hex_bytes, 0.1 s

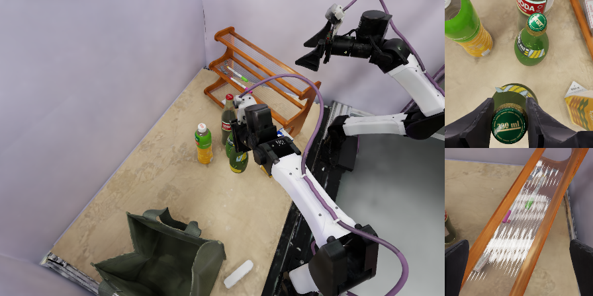R 274 476 718, -88 17 45, 43 -11 89, 90. L 55 616 455, -30 59 75, 93 0 37, 29. Camera 874, 0 83 56, 100 0 0

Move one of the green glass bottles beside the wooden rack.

80080080080080080000077A800866800800800FFF
